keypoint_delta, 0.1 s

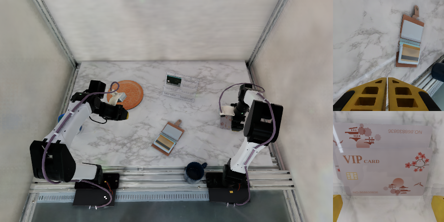R 376 934 487, 0 100 0, 14 0 99, 91. L -181 791 430, 62 77 13, 76 -56 -33, 0. Camera 954, 1 86 51, 100 -1 0

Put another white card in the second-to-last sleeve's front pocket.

R500508498500500494501501503 L500500500500500500500500500
